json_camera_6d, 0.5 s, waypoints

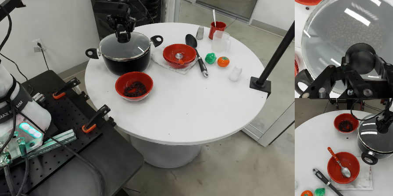R -111 -283 812, 2 67 74, -95 -22 23, 46. Camera 576, -3 -66 -75
{"arm": {"position": [-0.111, -0.283, 0.812], "rotation": [-0.313, 0.708, -0.633, -0.949, -0.216, 0.228], "gripper": 0.046}}

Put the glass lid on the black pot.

{"arm": {"position": [-0.107, -0.280, 0.823], "rotation": [-0.315, 0.725, -0.613, -0.948, -0.218, 0.230], "gripper": 0.007}}
